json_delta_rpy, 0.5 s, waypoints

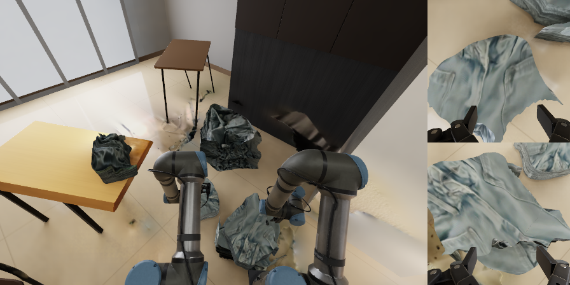R 428 -354 349, 3 26 -96, 99 13 7, 87. L 598 106 214, 13 -11 -99, -99 4 -14, 87. Camera -93 23 1515, 70 0 -72, 3 -100 3

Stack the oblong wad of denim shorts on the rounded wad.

{"right": {"position": {"x": -0.2, "y": -0.2, "z": 0.0}, "rotation": {"roll": 0.0, "pitch": 0.0, "yaw": -0.1}}, "left": {"position": {"x": 120.3, "y": 144.6, "z": -82.5}, "rotation": {"roll": 3.8, "pitch": 5.9, "yaw": -25.1}}}
